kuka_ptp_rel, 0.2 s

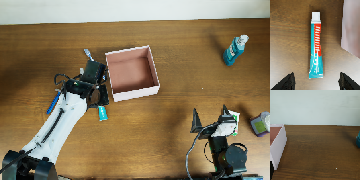R joints 4 1 0 -4 0 1, 247 -233 176, 99 7 -8, 7 -100 0, 98. L joints -18 90 66 -51 -5 -27, 324 161 116, 27 1 -96, 17 -98 4, 48. Camera 39 35 907, 37 -2 -93, -4 -100 1

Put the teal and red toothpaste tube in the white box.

L: PTP_REL {A1 0.00, A2 0.83, A3 -1.65, A4 1.46, A5 -0.09, A6 0.37}
L: GRIP(40.7)
